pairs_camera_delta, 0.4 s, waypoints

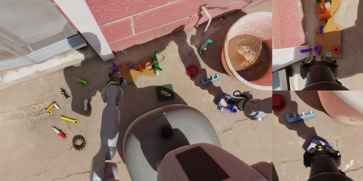R 618 61 1117, 6 -10 99, 99 -8 -7, 16. L -159 -114 1083, -16 -46 87, 25 84 48, 18. Camera 1142, 0 -5 -100

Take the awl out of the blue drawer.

R: position x=+3 y=-4 z=-61 rotation rx=+0.2 ry=+0.1 rz=+0.3 grip=-16 | L: grip=-1
